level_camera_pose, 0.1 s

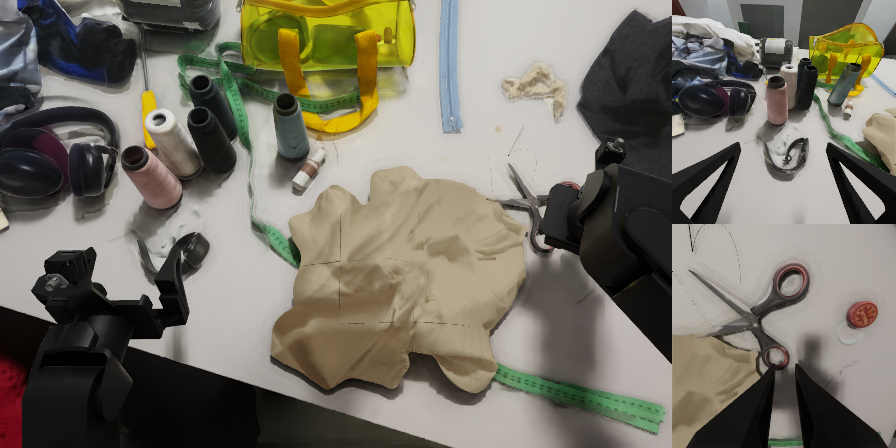R 292 597 208, 4 99 11, 93 1 -37, 22. L -246 524 162, 1 40 92, 100 -2 0, 99. Camera 632, -1 93 36, 100 1 0
R573649302504599511593501463022 L438631290501540592600498500099

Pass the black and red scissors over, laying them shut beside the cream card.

R573649302504599512593500463022
